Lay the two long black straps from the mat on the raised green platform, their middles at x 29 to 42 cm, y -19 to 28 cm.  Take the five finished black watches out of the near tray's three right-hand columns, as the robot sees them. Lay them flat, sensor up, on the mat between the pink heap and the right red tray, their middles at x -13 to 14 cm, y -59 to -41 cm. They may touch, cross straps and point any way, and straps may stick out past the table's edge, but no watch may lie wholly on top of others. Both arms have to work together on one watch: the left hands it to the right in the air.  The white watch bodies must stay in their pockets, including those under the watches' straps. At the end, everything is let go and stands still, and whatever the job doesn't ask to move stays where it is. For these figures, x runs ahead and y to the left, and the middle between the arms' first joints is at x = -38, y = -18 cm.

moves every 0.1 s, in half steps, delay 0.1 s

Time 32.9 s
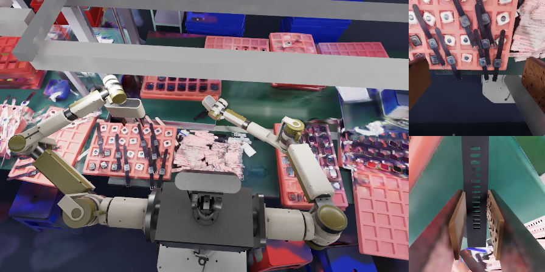C561 R508804459479588542567544441018 L418748405505600503600495499084

L482674625494468494500
L465708614494468500500
L445724588494472506500
L439712552495478508500
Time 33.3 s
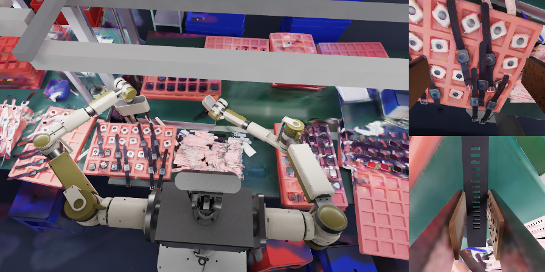C561 R508804459479588542567544441018 L412783428506600502598494520084

L443674524495482510500
L464608506496490506500
L486544497
L498508498
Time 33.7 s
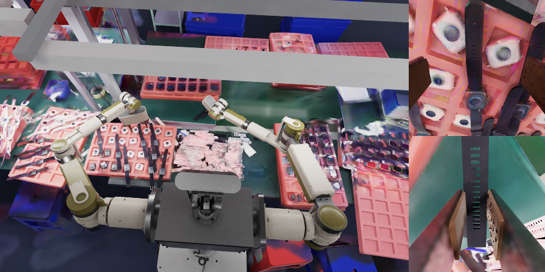C561 R508804459479588542567544441018 L403814433501600499595500531084

hold
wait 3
R500510500 L500512500500500502495
R500520500 L498524498502500502495
R500516498 L500518498500502500490
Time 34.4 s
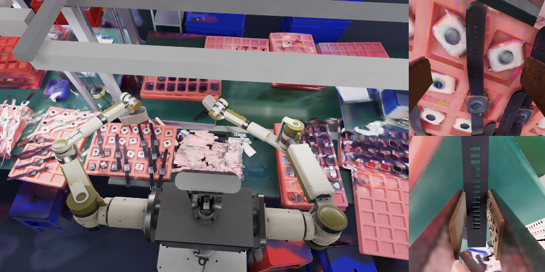C561 R509806460479588542567544440018 L403816433500600500595500530080

R500516498500498502500 L500518498500502500490
R500520500 L500524498500500500490
R502516500 L500518496500500500490
R500514500 L500516498500500500490
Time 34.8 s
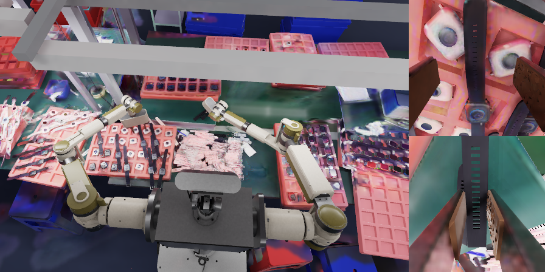C561 R508809460478588542567545441018 L403820433500600500596500529064

R500518498 L500520500500500500490
R500518498 L500518500500500500490
R500512500 L500512500500500500490
R498508500 L500508500500500500490
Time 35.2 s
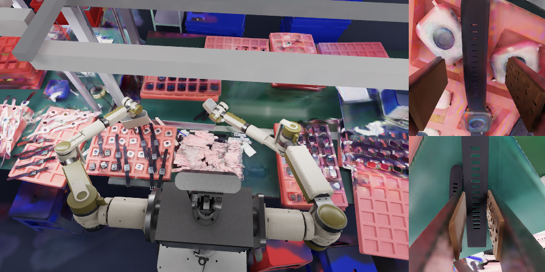C561 R509812460478588542567545441018 L402823433500600500596500530051

R500504498500500500514 L500504500500500500490
R500502498500500500512 L500502500500500500490
L500500500500500500490
L500500500500500500490
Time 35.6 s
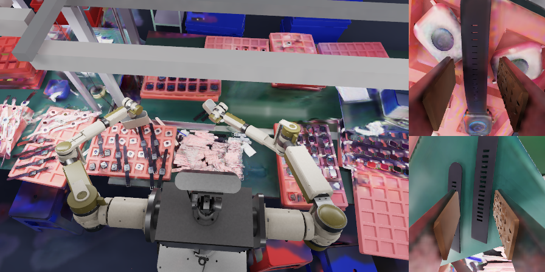C561 R508813459478588542567545441031 L402823433500600500596500530034

L500500500500500500490
L500500500500500500490
L500500500500500500490
L500500500500500500490
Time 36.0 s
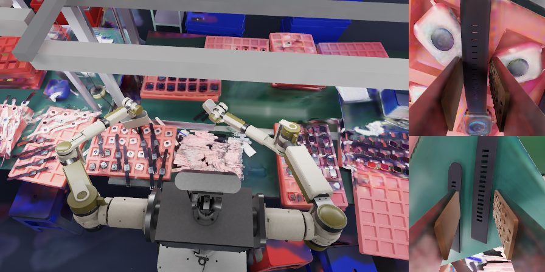C561 R508813459478588542567545441031 L402823433500600500596500530019

L500500500500500500490
L500500500500500500495
L500500500500500500495
R500492500 L500488500500500500495
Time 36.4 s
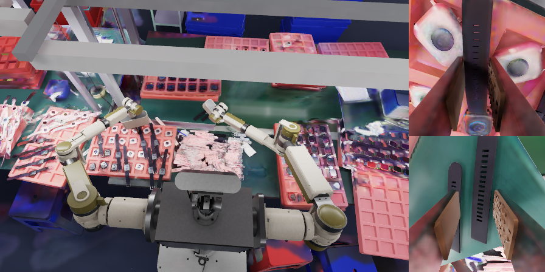C561 R508813459478588542567545441031 L402823433500600500596500530019

R500484502 L500478500500500500505
R500480502 L500472500
R500480500 L500472500
R500480500500500500508 L500474502
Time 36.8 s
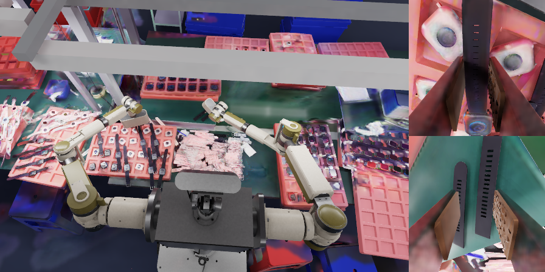C561 R508809459478588542567545441031 L403819433500600500596500529019

R502480502500500500508 L500474502
R500488502 L500484500
L500494500
hold
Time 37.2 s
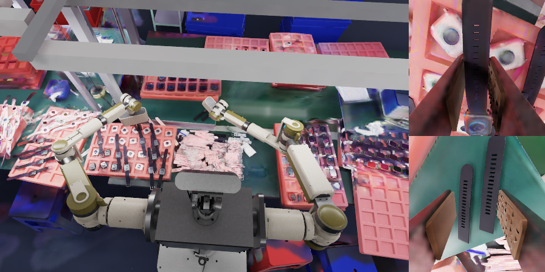C561 R508807459478588542567545441038 L403815433500600500596500529019

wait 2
R498498492500498498500
R492496472498490496500
R483492445494478492500
R481486419489468487500
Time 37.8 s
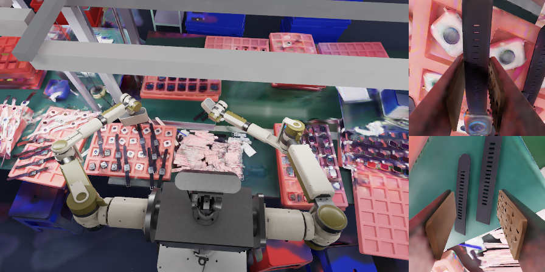C561 R506806453478590538573541446038 L403815433500600500596500529019

R481480395487460485500
R488476378487454483500
R499472362487448481500
R511470357489446481500
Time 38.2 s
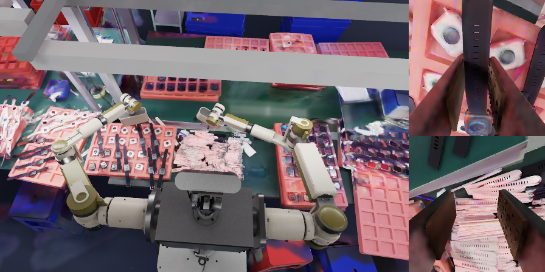C561 R503802426480596521593525472038 L403815433500600500596500529019

R527466352489442479500
R541466355489442479500
R550468367489446479500
R555470382491452481500
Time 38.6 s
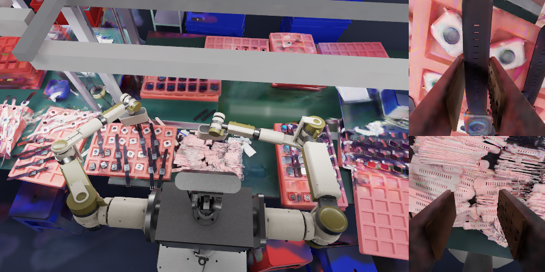C561 R510796398489599507599510507038 L403815433500600500596500529019

R550474405493460484500
R540482433495470488500
R526488460498482492500
R509496487498494498500
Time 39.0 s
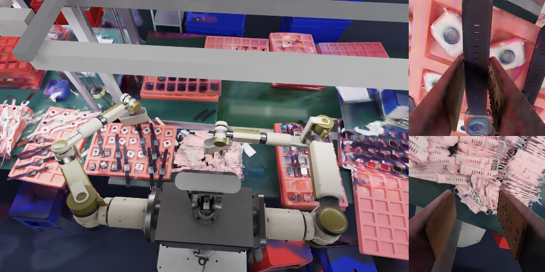C561 R519791379500600500594500534038 L403815433500600500596500529019

hold
hold
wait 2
L518498501
L568494506498498500500
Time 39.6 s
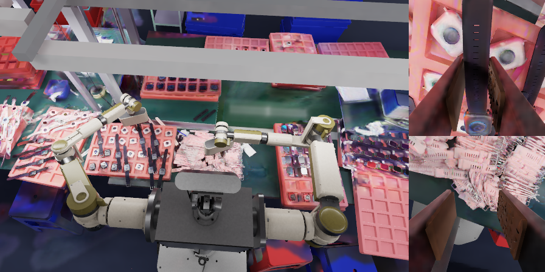C561 R520791379500600499594500535038 L403815433500600500595500530019

L635486506498498498500
L692474500500498496500
L730464486500498496500
L750458466498498498500
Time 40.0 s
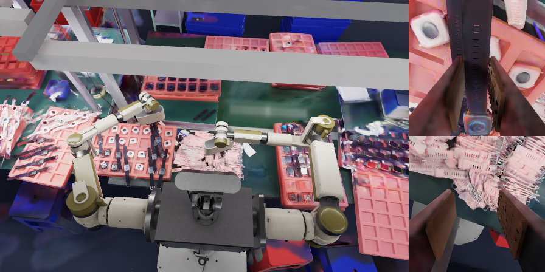C561 R520791379500600499594500535038 L433811433501600499594499533019

L751452444500498500500
L746448423500498500500
L719450410500500502500
L679456411502502502500
